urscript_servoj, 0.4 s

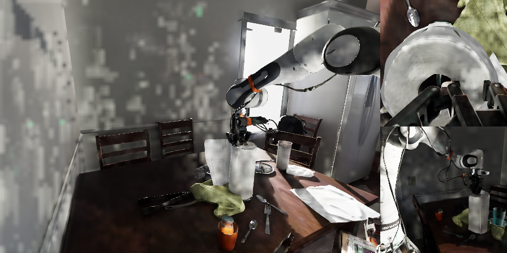R joints -24 16 -5 -106 2 121 6, 548 -290 276, -2 1 -100, 56 83 0, 29. Camera 200 573 604, 59 -77 -23, -79 -61 1
servoj([-0.4113, 0.2777, -0.0868, -1.8460, 0.0386, 2.1174, 0.0982])
rq_move(171)

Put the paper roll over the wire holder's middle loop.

servoj([-0.4089, 0.2638, -0.0845, -1.8809, 0.0382, 2.1559, 0.0919])
rq_move(254)
